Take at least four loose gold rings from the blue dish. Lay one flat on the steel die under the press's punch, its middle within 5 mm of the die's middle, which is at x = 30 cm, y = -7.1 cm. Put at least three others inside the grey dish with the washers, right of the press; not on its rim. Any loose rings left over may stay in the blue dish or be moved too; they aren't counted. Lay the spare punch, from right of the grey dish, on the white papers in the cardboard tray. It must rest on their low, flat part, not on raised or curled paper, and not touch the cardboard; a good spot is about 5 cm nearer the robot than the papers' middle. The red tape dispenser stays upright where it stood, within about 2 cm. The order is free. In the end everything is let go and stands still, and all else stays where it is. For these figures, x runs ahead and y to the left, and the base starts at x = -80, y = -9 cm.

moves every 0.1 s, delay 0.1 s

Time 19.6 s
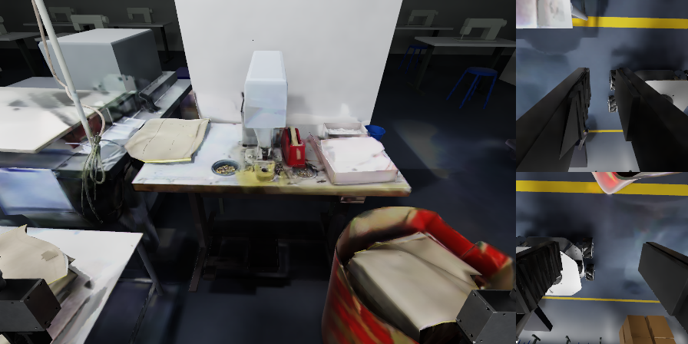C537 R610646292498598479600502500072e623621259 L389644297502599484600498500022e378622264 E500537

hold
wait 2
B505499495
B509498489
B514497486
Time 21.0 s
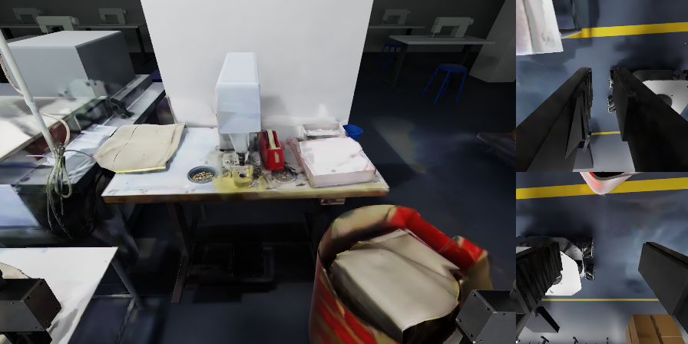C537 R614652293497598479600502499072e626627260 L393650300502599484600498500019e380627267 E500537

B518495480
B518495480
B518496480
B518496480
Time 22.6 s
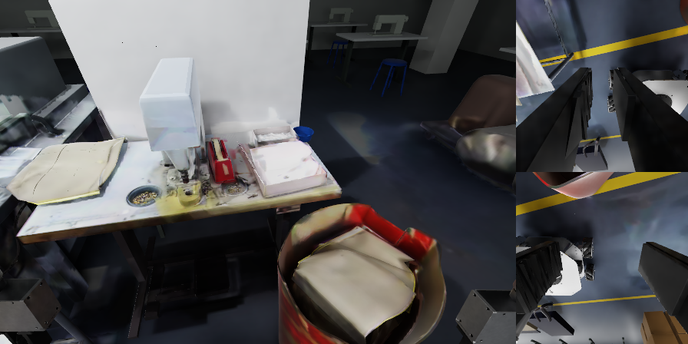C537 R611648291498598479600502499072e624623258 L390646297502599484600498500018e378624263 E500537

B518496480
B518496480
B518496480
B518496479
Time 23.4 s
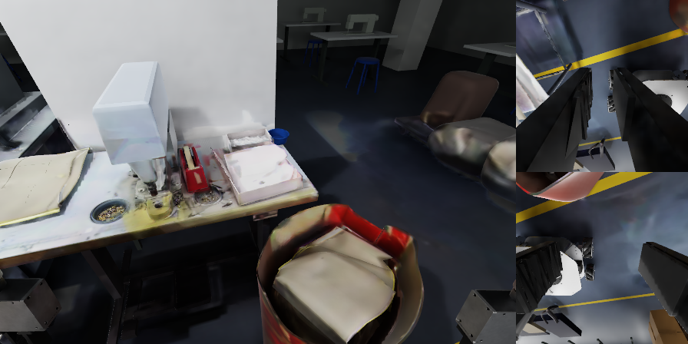C536 R615647287497598479600502499072e628623254 L394645294502599484600498500018e382623261 E500537

B518496480
B518495480
B518495480
B518496480
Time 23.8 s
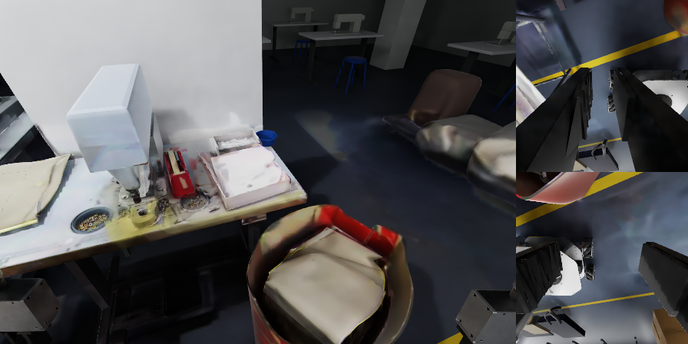C536 R612648296498598479600502500072e625623263 L392646299503599484600498501018e379623266 E500537

B518496480
B518496480
B518496480
B518496480
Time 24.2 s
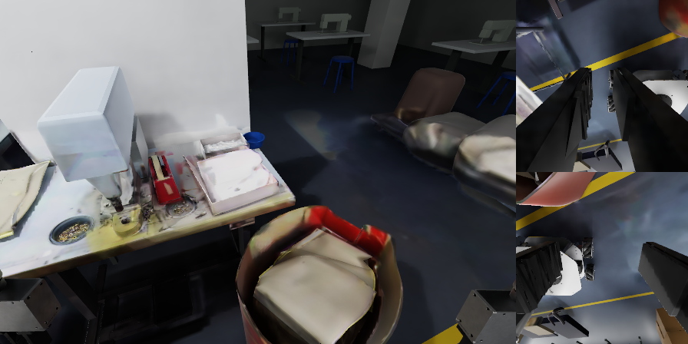C537 R613649290498598479600502499072e626624257 L392647296502599484600498500018e379625262 E500537

B518496480
B518496480
B518496480
B518496480
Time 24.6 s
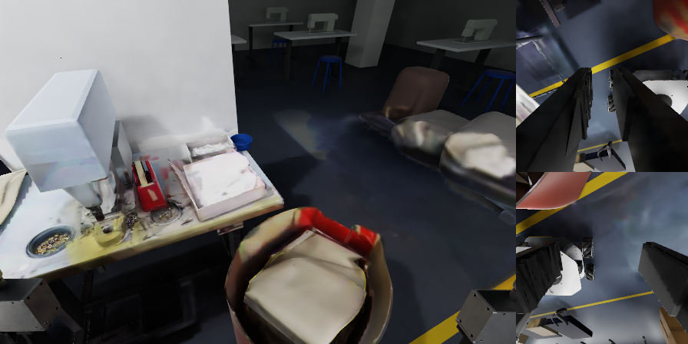C537 R612648288497598479600502499072e625623255 L391645295502599484600498500018e379623262 E500537

B518496480
B518496480
B513497485
B509498491
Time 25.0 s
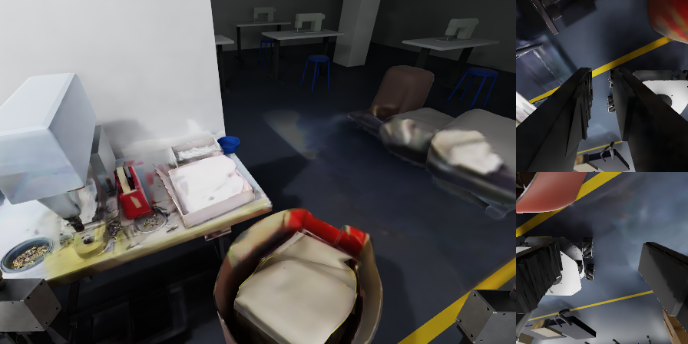C537 R612648290498598479600502499072e625623257 L391645296502599484600498500018e378623262 E500537

hold
hold
hold
hold
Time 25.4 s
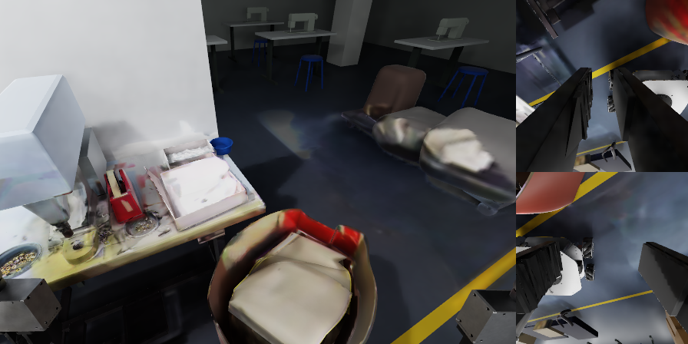C537 R609646289498598479600502500072e622621257 L388644293503599484600498501018e376622260 E501537

hold
E650536
E650536
E603513
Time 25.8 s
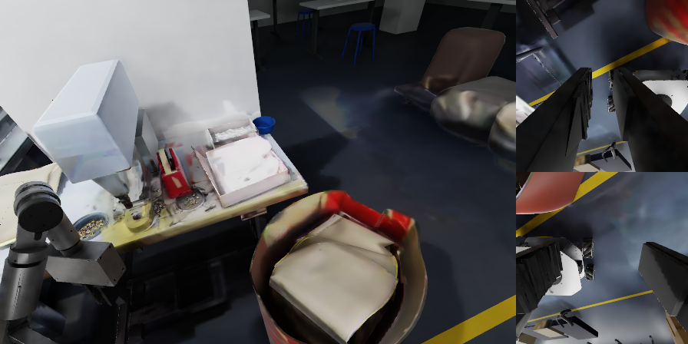C541 R617645276495598480599502486072e625620241 L399643311500599484599498487018e382620280 E512542

E532502
hold
hold
hold
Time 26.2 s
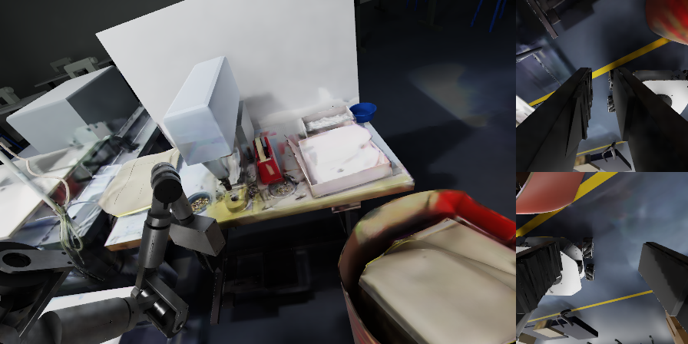C539 R625647239489598482591502458072e623622204 L426644335496599484591498459018e401622310 E530544

L500501503501499499500e498500500
L501503514505497498500e494500500
L502504527510495497500e490499500
L499503539514493495500e485498499
L494500551518492495500e482498499
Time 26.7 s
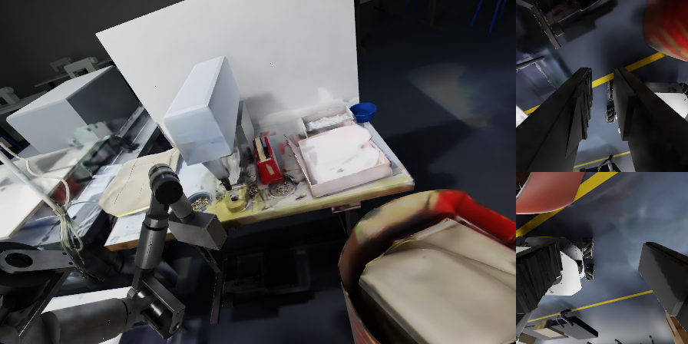C539 R625647239489598482591502458072e623622204 L427646344501600496593498464018e398622310 E530544

L488496559521493497500e480497499
L482489563523494499500e479496498
L477483562524495501500e480496498
L475478557523497503500e481496498
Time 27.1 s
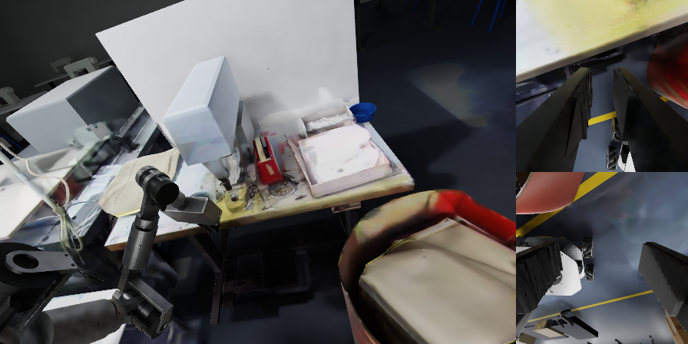C539 R625647239489598482591502458072e623622204 L422642371504595530596504474018e389621309 E530544

L476477547519498504500e484496499
L481480534514499503500e488496499
L488487520509500502500e493498499
L495495507503500501500e497500499
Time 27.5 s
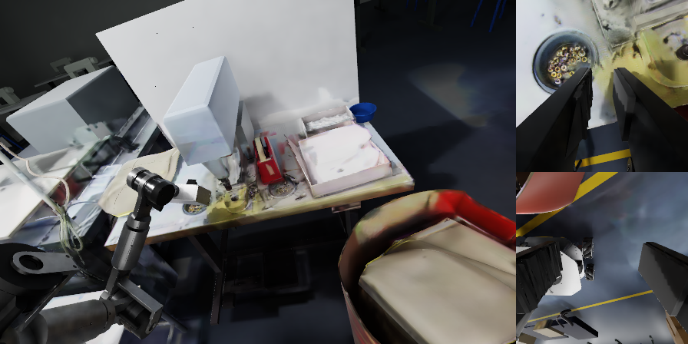C539 R625647239489598482591502458072e623622204 L413634389499585553597514478018e383619308 E530544

hold
hold
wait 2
L494505508501498502500e498500498
L480514525504496505500e494500496
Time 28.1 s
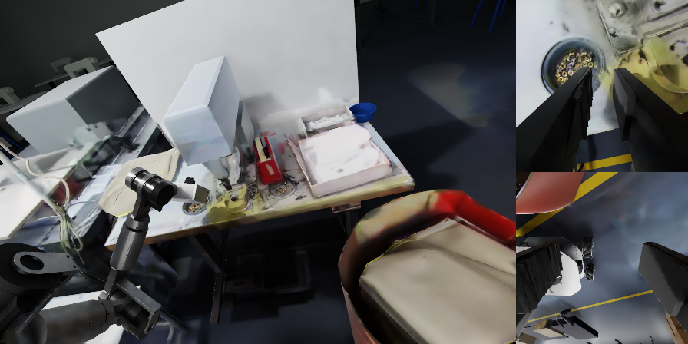C539 R625647239489598482591502458072e623622204 L411633391498583555597516480018e382619308 E530544

L469520535505496507500e491499495
L472518526503496507500e493499497
L487508509501498503500e497500499
L498502501
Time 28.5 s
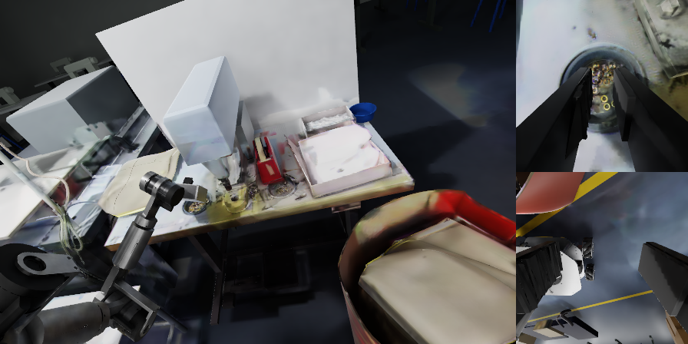C539 R625647239489598482591502458072e623622204 L401640402488579559596525486018e380619307 E530544

hold
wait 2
L500508500e499502496
L499524500e499505488
L499527499e499506486
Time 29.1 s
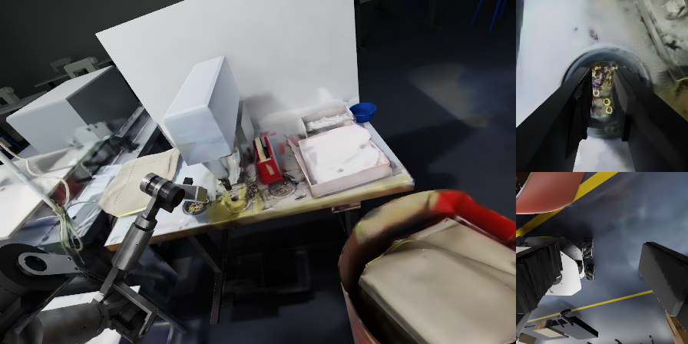C539 R625647239489598482591502458072e623622204 L401642403488579560596526486018e379619306 E530544

L499514497e499503493
L499503498
hold
hold
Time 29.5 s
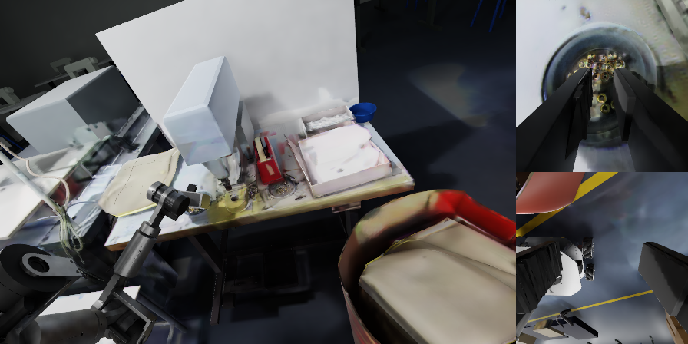C539 R625647239489598482591502458072e623622204 L401648402487579560596526486018e379620302 E530544

hold
L501503501
L502507501
L501508500
L500508500
L498504503
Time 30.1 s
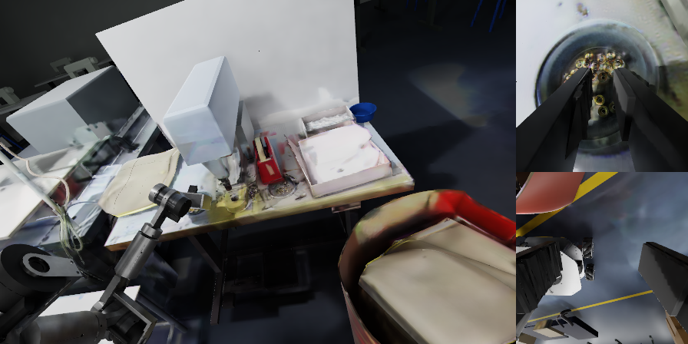C539 R625647239489598482591502458072e623622204 L401650403487579560596526486018e379621302 E530544

L496500506
L498499504
L497499504
L496500506
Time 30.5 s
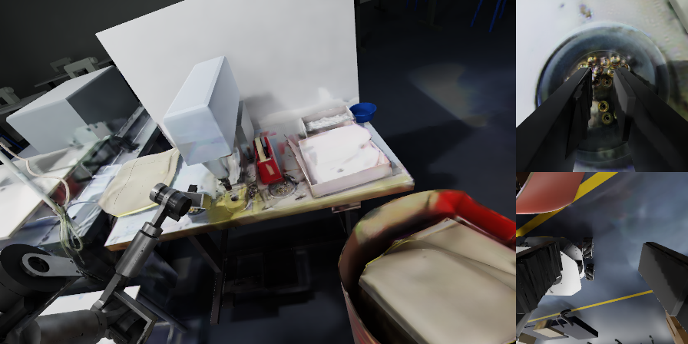C539 R625647239489598482591502458072e623622204 L400650405487579560596526487018e379620302 E530544

L498501504
L500496501499500497500
L500491500498500494500
L501493499499500494500
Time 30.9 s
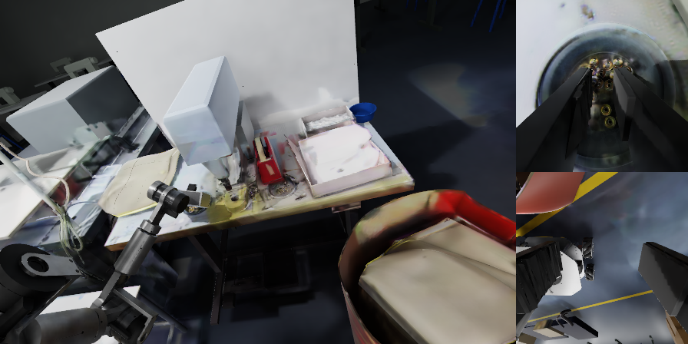C539 R625647239489598482591502458072e623622204 L399650406490580559596523486018e379620303 E530544

L502496499500500495500
L503499499499500495500
L503499500499500496500
L502499500500500497500
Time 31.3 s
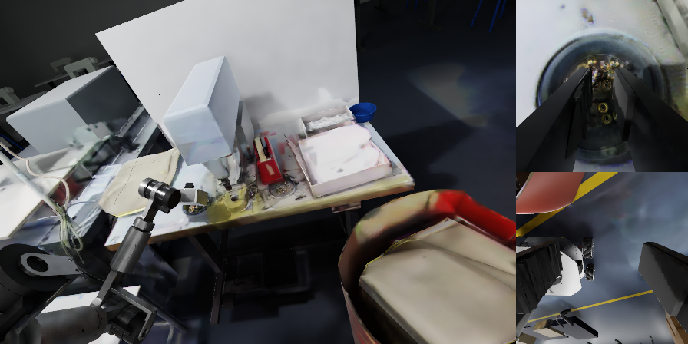C539 R625647239489598482591502458072e623622204 L400648405496582558598515486018e378620304 E530544

L502499499500500497500
L502500499499500497500
L502500500
L501499499500500498500
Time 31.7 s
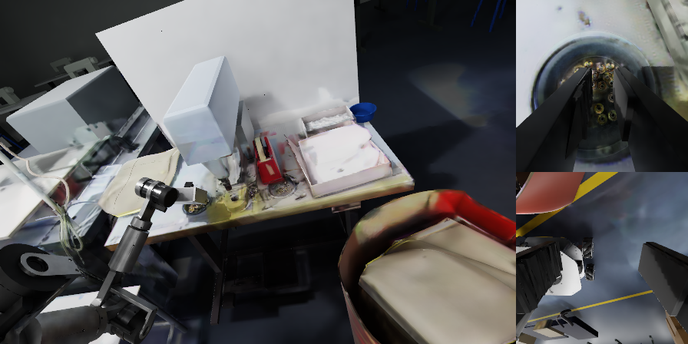C539 R625647239489598482591502458072e623622204 L401648405500582558598510486018e378620303 E530544

L502499499500500496500
L502500499499500497500
L502500499499500497500
L502499500500500497500
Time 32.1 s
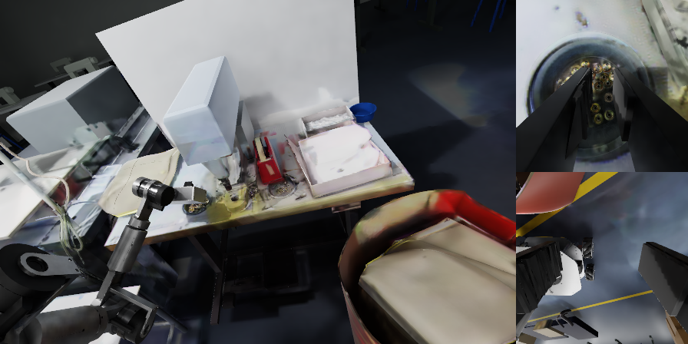C539 R625647239489598482591502458072e623622204 L402647405503582557599506486018e378620303 E530544

L502499499500500497500
L502499499499501497500
L502500499
hold
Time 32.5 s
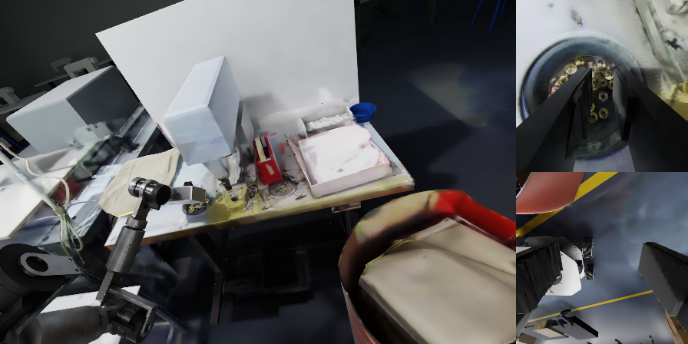C539 R625647239489598482591502458072e623622204 L403647405507582556599501485018e378620303 E530544

hold
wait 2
L499503500e500501497
L497508499e499503493
L497509499500500499500e498503493
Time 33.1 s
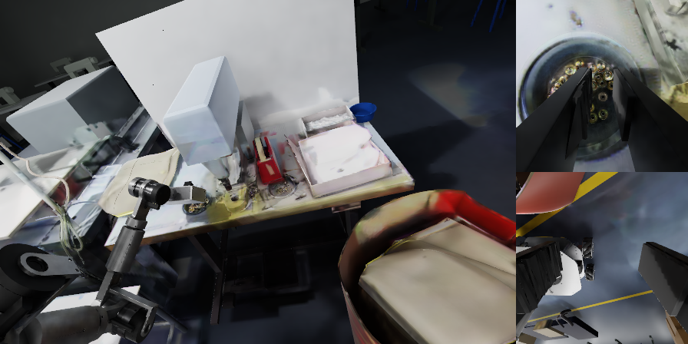C539 R625647239489598482591502458072e623622204 L403647405508582557599501485018e378620303 E530544

L499505499e499502495
L499501499
hold
hold
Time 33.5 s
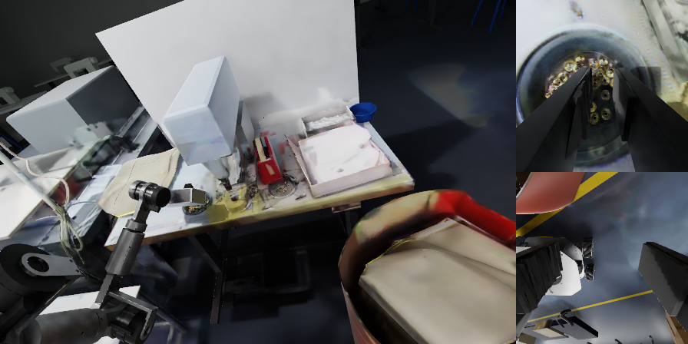C539 R625647239489598482591502458072e623622204 L402649405508582557599500485018e378621301 E530544

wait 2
L501503500
L502505500
L501506500
L500507500
L500504500500500500495
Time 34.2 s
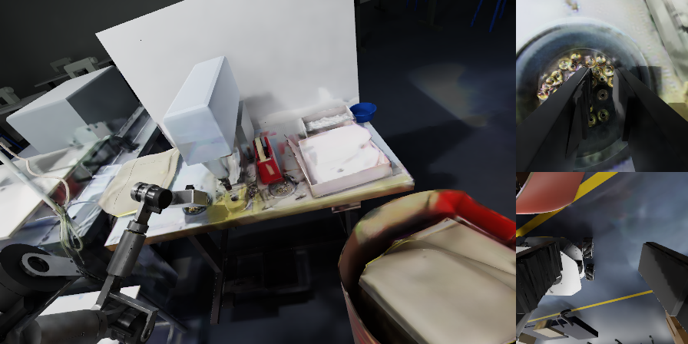C539 R625647239489598482591502458072e623622204 L403651405509582557599500485018e379621301 E530544

L500501500500500500495
L500500500500500500494
L499500500500500500495
L499500500500499500495
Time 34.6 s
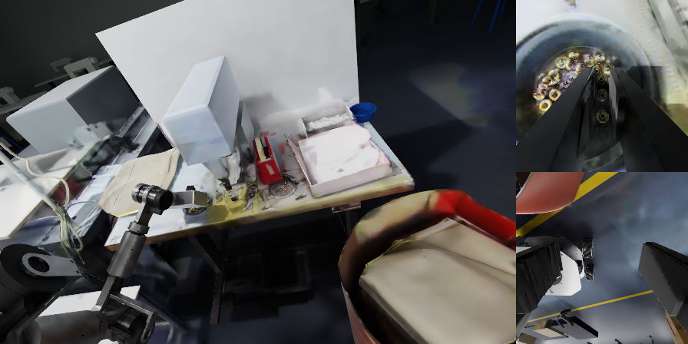C539 R625647239489598482591502458072e623622204 L403652405509582557599500485011e379621300 E530544

L500500500500500500495
L500500500500500500495
L500500500500499500495
L500500500500500500495
L500495500500500500506
L502491500
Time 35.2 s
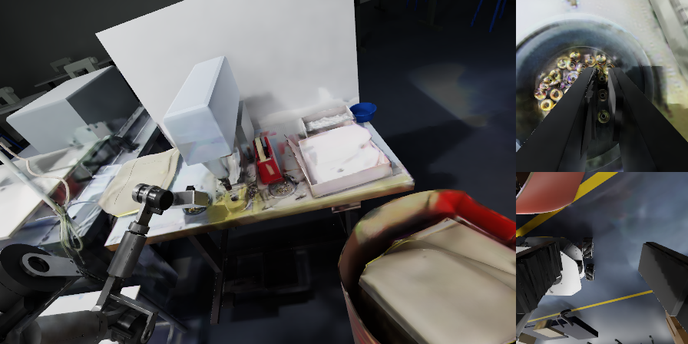C539 R625647239489598482591502458072e623622204 L403652405508582557599500486009e379621300 E530544

L502488501
L500486501
L500486501
L500487500
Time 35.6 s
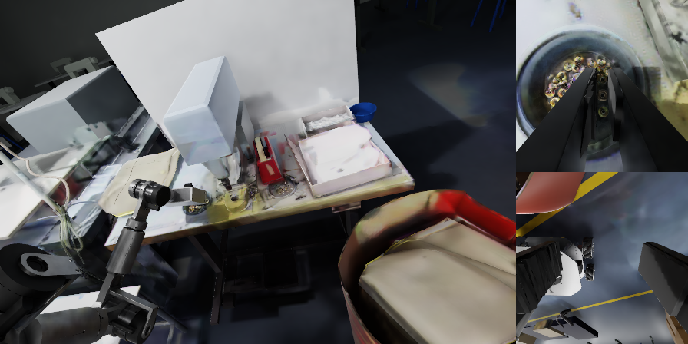C539 R625647239489598482591502458072e623622204 L403648404508582556599500486009e379621302 E530544

L500493500
hold
hold
hold
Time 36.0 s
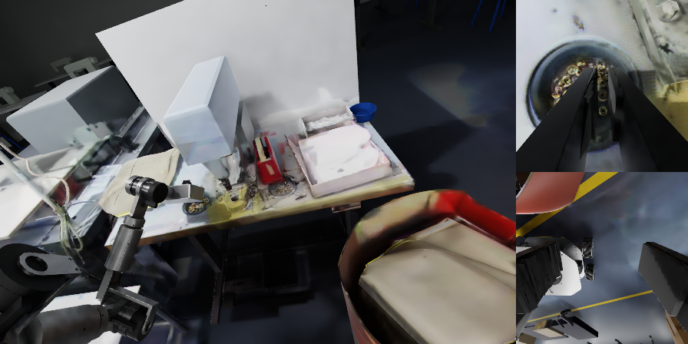C539 R625647239489598482591502458072e623622204 L403645404508582556599500486009e378620303 E530544

L503499500501503500500e496499498
L509497499504511501500e486497493
L515494496507520501500e475493487
L522491490508526501500e465488483
L527488484510529501500e460483482
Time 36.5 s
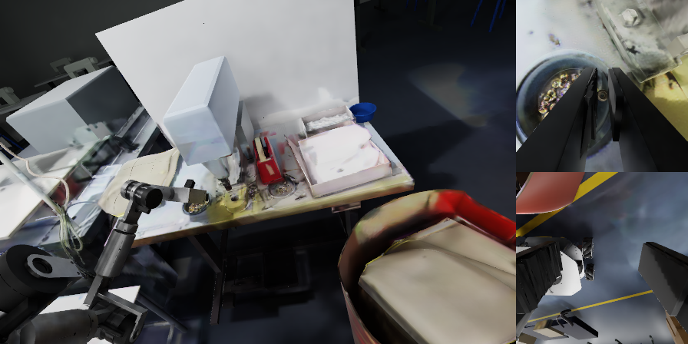C539 R625647239489598482591502458072e623622204 L409642403521578560593502464009e371617300 E530544

L529484478512530500500e459479480
L528483473511527499500e462477482
L525484473509522498500e468477485
L519487477507517498500e476480490
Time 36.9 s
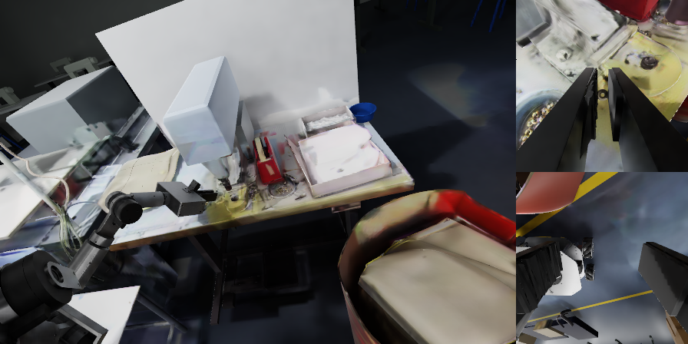C539 R625647239489598482591502458072e623622204 L423634394548566558569511429009e355609292 E530544

L511492486504510499500e485487494
L503498495e495495498
hold
hold
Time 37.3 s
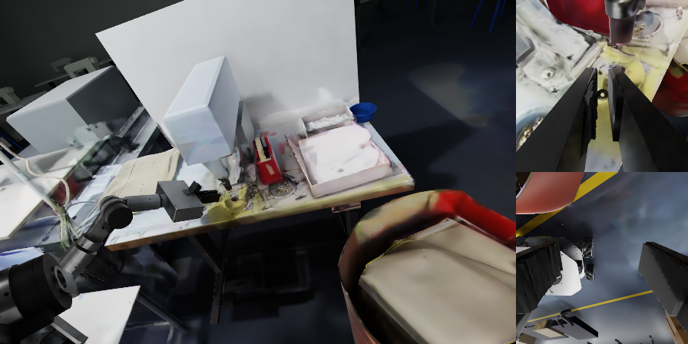C539 R625647239489598482591502458072e623622204 L427631390556562555560515422009e350605289 E530544

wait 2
L507503497500500493500e506509491
L519506495500498480500e517525473
L517507496499496478500e520526471
L507505497499498489500e511512486
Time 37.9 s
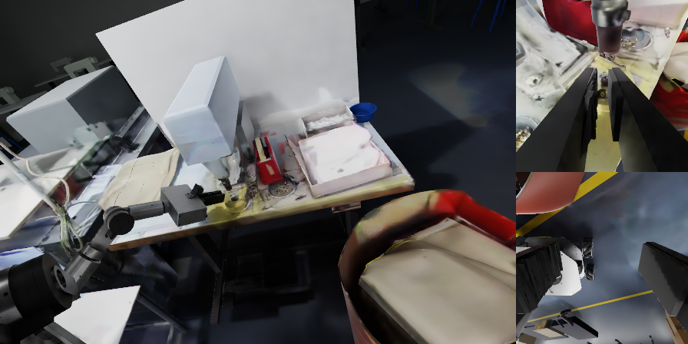C539 R625647239489598482591502458072e623622204 L432633388566551556563504422009e353609284 E530544

hold
hold
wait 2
L503502504e503501505
L510504510499500501500e508504513
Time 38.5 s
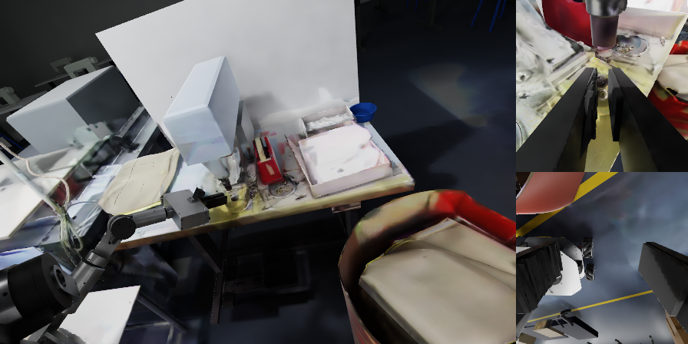C539 R625647239489598482591502458072e623622204 L433634388568547556564500423009e356613281 E530544

L512503511e508504514
L506501506e504502507
hold
hold
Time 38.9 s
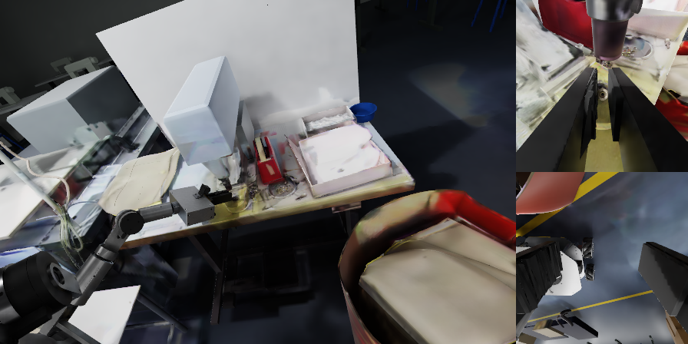C539 R625647239489598482591502458072e623622204 L436635391568548556564500423009e358614285 E530544

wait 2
L504501502
L507503505
L506502505
L505501504
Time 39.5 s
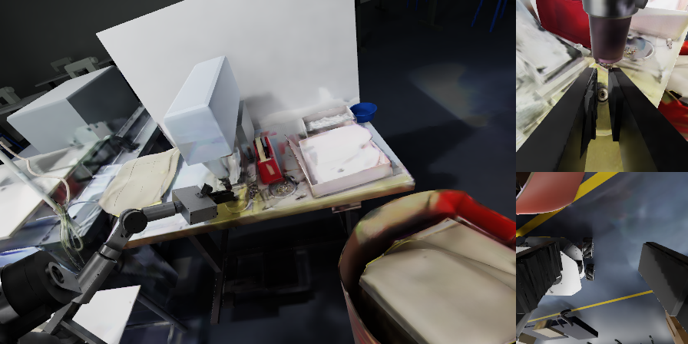C539 R625647239489598482591502458072e623622204 L438635393568548556564500423009e359614286 E530544

L503503502
L502504499
L501502499500500500514
L500500500500500500507
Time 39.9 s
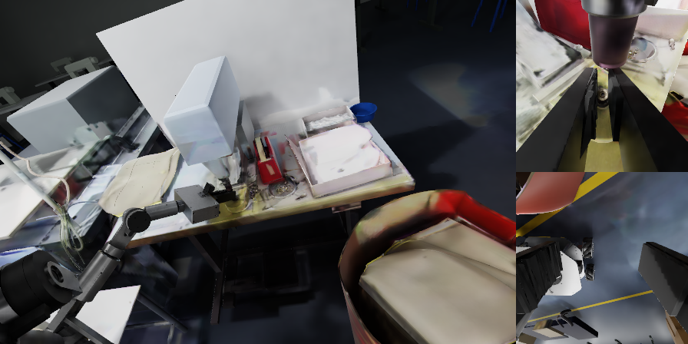C539 R625647239489598482591502458072e623622204 L439636394568548556564500423014e360615287 E530544

hold
hold
hold
hold
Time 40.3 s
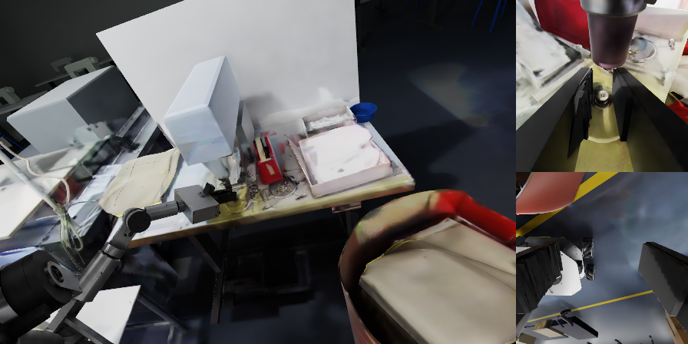C539 R625647239489598482591502458072e623622204 L439636394568548556564500423017e360615287 E530544

hold
L497497499
L495494498
L494495496
L494498495
L494499495
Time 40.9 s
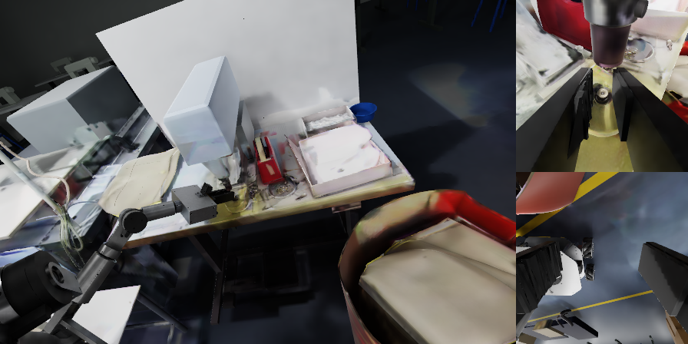C539 R625647239489598482591502458072e623622204 L438635393568548556564500423017e359614286 E530544

L496498496
L496499497
L496499497
L496498497
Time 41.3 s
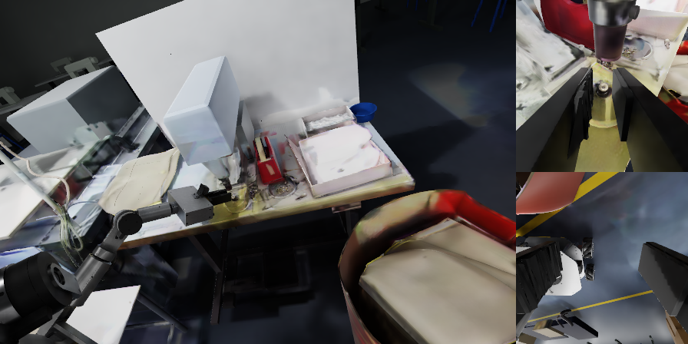C539 R625647239489598482591502458072e623622204 L436634391567548556564500423017e357613284 E530544

L497498497
L497498498
L497499498e494495498
L498499498
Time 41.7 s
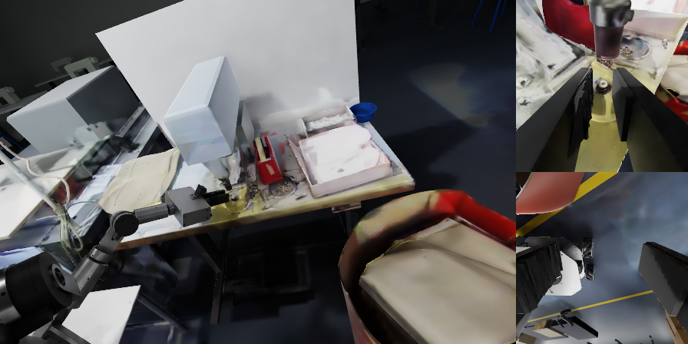C539 R625647239489598482591502458072e623622204 L434633390567548556564500423017e356613283 E530544

L496495497
L495489497
L496492499
L499498500
